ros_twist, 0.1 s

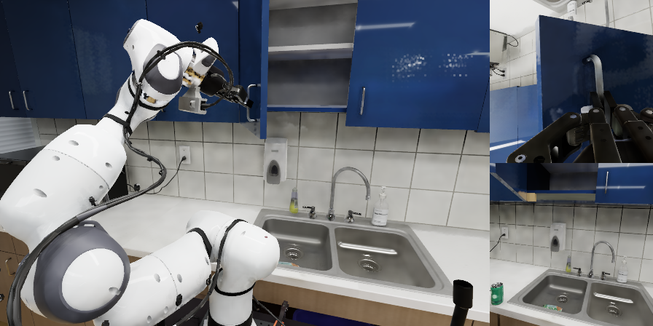R 235 20 858, 69 -57 -45, 64 77 0, 8. Camera -513 -185 878, 93 27 -25, 27 -96 0

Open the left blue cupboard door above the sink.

twist: {linear: {x: 0.000, y: 0.000, z: 0.000}, angular: {x: 0.00, y: 0.00, z: 0.00}}
gripper: {position: 0.003}
